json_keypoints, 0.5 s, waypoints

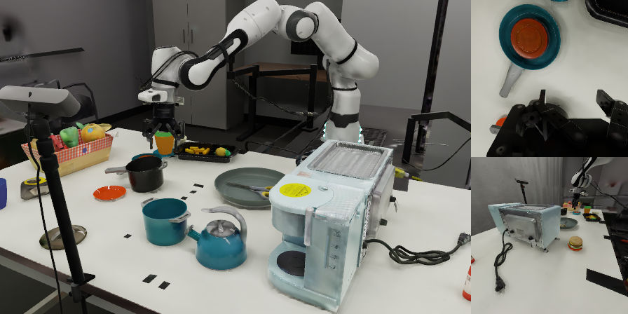R 568 -501 89, 12 -1 -99, -49 87 -7, 79. Camera 1616 296 555, -84 -41 -36, -44 90 0
{"arm": {"points": [553.8, -499.1, 208.3, 591.7, -543.9, 92.5, 543.6, -457.7, 85.6]}}

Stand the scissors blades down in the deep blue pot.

{"arm": {"points": [564.8, -271.1, 227.5, 616.4, -292.7, 110.4, 524.5, -255.8, 105.0]}}
